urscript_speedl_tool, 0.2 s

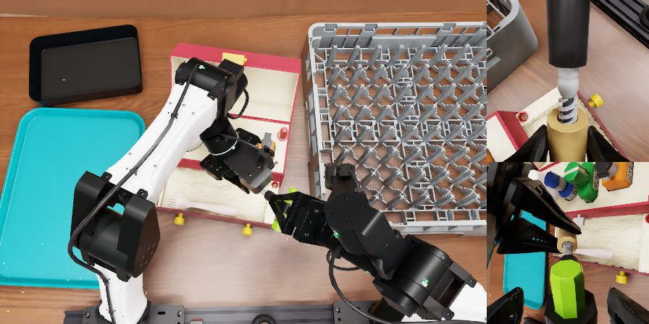R 77 671 159, -59 62 52, 71 70 -3, 52. L 16 732 217, 43 79 -44, -70 -1 -72, 22. Camera 907, 1 94 33, 100 -1 0

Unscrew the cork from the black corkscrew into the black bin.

speedl(in_tool([-0.002, -0.001, 0.000, 0.00, 0.00, 0.00]), a=5) # right
rq_move(103) # right
speedl(in_tool([0.000, 0.000, 0.000, 0.00, 0.00, 0.00]), a=5) # left
rq_move(208) # left
